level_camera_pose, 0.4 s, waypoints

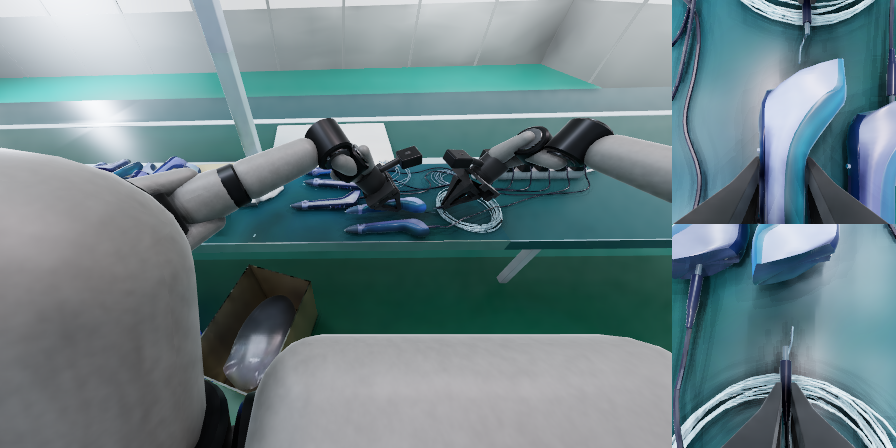R 263 375 418, -57 82 -10, -15 1 99, 5. L 134 370 415, 64 76 9, 15 -1 -99, 25. Base. Camera 402, -2 72 69, 100 2 0
R566594355443582490485501599005 L534593354564576509515499401025 B500500500

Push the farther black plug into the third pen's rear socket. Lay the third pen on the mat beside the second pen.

R565594354443582491485501599000 L534596354564577508515499401000
